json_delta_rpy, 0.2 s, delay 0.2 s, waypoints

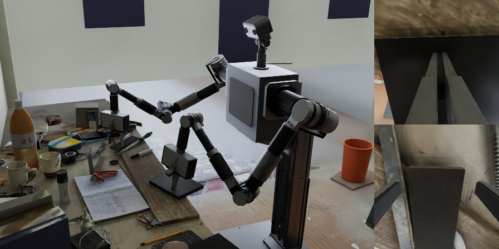R 649 -418 51, 3 2 -100, 64 -77 0, 74. L 505 116 46, 16 -7 -98, 39 -91 13, 0. Base. Camera 938 1499 849, -31 -89 -34, -94 33 0

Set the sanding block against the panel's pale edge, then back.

{"right": {"position": {"x": 0.6, "y": 0.0, "z": -1.4}, "rotation": {"roll": 0.4, "pitch": -0.5, "yaw": 0.0}, "grip": 0.88}, "left": {"position": {"x": -0.1, "y": 0.0, "z": 0.0}, "rotation": {"roll": 0.6, "pitch": 0.5, "yaw": 0.0}}, "base": {"forward": -0.2, "left": -0.2, "turn_left": 0.0}}
